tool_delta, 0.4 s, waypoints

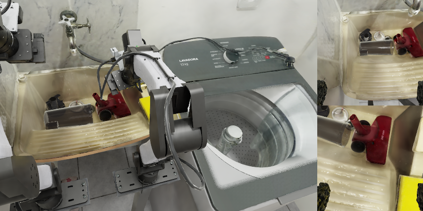R -39 585 559, -23 88 41, 85 -2 53, 93. L -284 391 433, -13 81 57, 98 0 22, 94. Camera 921, 11 77 63, 99 -14 0

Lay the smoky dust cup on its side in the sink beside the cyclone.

R506499496501502502501 L500500500500500500501
